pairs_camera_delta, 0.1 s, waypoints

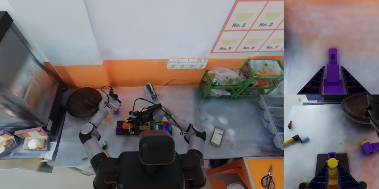R -115 206 1239, -87 26 42, 0 -85 52, 17. L -242 85 1427, -8 5 100, 99 -14 9, 32. Camera 1320, 1 -53 -85

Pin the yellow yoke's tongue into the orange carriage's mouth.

R: position x=+1 y=+4 z=+6 rotation rx=+0.0 ry=+0.2 rz=+0.0 grip=-17 | L: position x=+0 y=+0 z=+0 grip=+1
